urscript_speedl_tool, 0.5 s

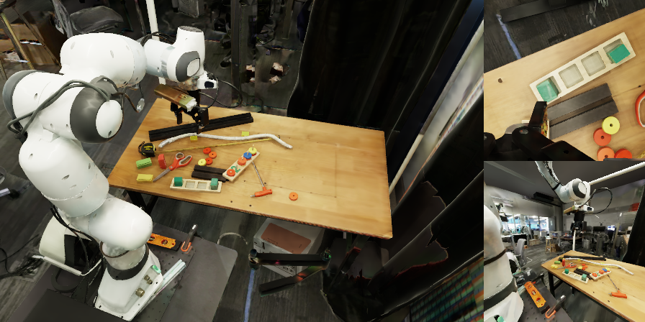R -183 804 850, -11 97 -19, -82 2 57, 81. Camera 1138, 0 75 66, 100 0 0

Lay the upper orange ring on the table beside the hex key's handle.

speedl(in_tool([-0.089, -0.039, 0.039, 0.00, -0.03, 0.00]), a=5)
rq_move(0)
